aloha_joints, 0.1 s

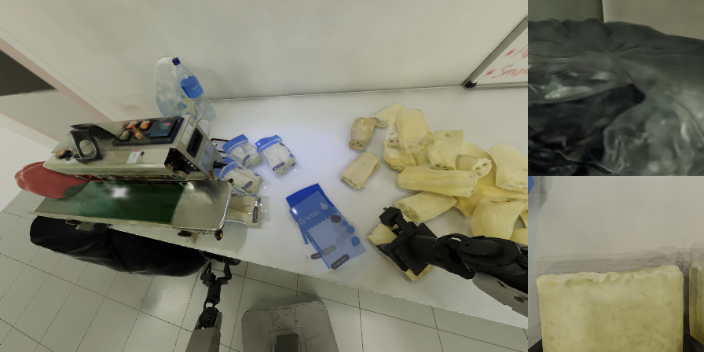R joints -66 -91 98 117 -79 -43 -4, 419 -417 28, 29 15 -95, 45 -89 -1, 61. L joints -19 4 0 -75 2 -12 0, 452 254 -280, 93 1 -37, -1 -100 -4, 89. Torso joints -322. Base. Camera 420 -145 554, 50 9 -86, -15 -97 -19
[-0.338, 0.066, 0.001, -1.313, 0.031, -0.217, 0.005, 0.99, -1.148, -1.586, 1.707, 2.048, -1.380, -0.745, -0.073, 0.68, -0.322, 0.000, 0.000, 0.000]

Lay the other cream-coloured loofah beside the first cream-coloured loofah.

[-0.338, 0.066, 0.001, -1.313, 0.031, -0.217, 0.005, 0.99, -1.149, -1.583, 1.706, 2.048, -1.380, -0.745, -0.076, 0.70, -0.322, 0.000, 0.000, 0.000]
